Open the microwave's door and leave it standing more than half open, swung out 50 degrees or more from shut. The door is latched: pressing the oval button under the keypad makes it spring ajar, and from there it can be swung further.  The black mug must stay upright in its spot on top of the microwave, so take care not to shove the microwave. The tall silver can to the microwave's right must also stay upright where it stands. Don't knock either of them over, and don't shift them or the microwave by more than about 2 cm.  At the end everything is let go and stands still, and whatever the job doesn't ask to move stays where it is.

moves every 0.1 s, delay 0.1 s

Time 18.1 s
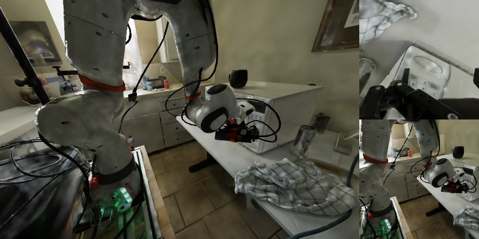C524 R571597375551583522428527564088e484461337

R503509502501500500460
R506519504501500500460
R509527505501500500460
R512532506502500499460
R515531508502499499460
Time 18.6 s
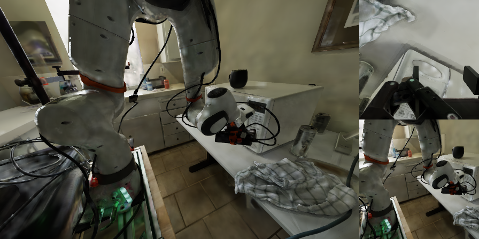C524 R572602376551583523428526564056e488464338

R517530508502499499460
R518525508501499499460
R519520508501499499463
R519512507501499499472
R519507507501499499482
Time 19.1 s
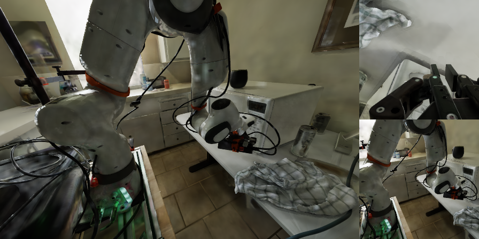C524 R577611378551582525428525565008e496472338

R518502507500499499492
R516500507
R513500507
R511501507
R510502507
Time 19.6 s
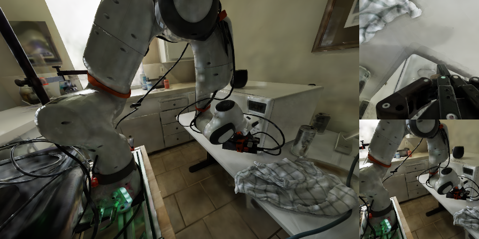C524 R583611379553581526429526565000e498475338

R509502507
R509501507
R509501507
R508501507
R507501507
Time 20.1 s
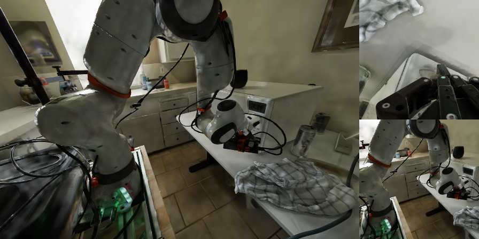C524 R583611379553581526429526565000e499475338

R507501506
R507501506
R506500506
R504499505
R502499504
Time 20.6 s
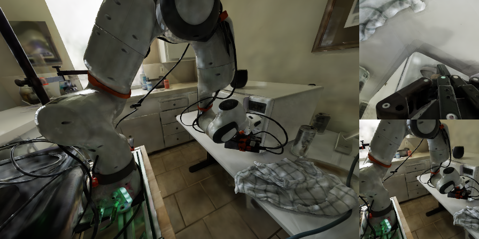C524 R585611381551582525428525565000e499476339

R501499502
hold
hold
hold
hold
